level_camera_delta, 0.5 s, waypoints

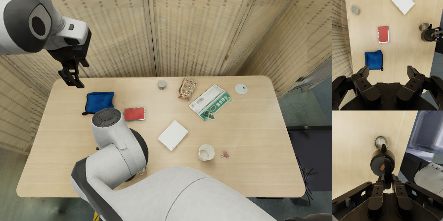R -199 684 85, -14 96 -23, 21 -20 -96, 14. L -297 460 359, 0 100 -1, 3 -1 -100, 85. Camera 872, -2 90 43, 100 2 0

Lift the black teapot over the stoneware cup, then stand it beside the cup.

R516483498503501501486 L500500500500500500501
